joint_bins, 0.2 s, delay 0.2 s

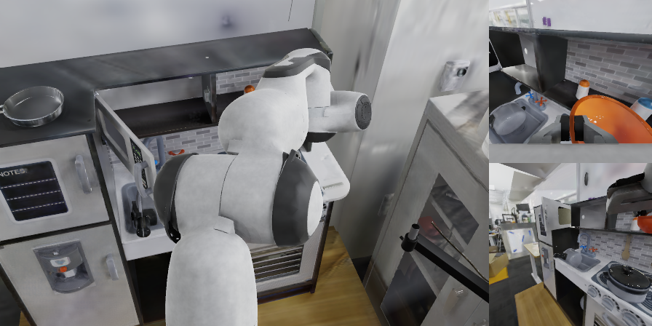R joints -24 27 -21 -96 85 124 -72, 620 -416 276, 83 25 -49, 34 -93 11, 6. Camera -194 58 991, 65 -32 -69, -42 -91 2

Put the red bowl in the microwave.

133 118 130 115 131 135 124 3
